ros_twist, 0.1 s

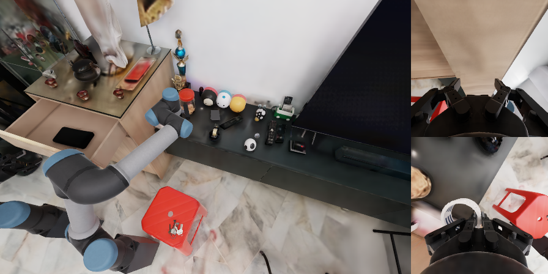R 693 -306 240, -1 0 -100, -87 -50 1, 11. L 255 266 346, 82 -57 7, -9 0 100, 85. Camera 174 -657 1122, 50 17 -85, 32 -95 0

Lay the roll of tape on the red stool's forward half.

right_twist: {linear: {x: -0.003, y: -0.002, z: 0.004}, angular: {x: 0.00, y: 0.00, z: 0.00}}
right_gripper: {position: 0.000}
left_twist: {linear: {x: 0.000, y: 0.000, z: 0.000}, angular: {x: 0.00, y: 0.00, z: 0.00}}
left_gripper: {position: 0.085}
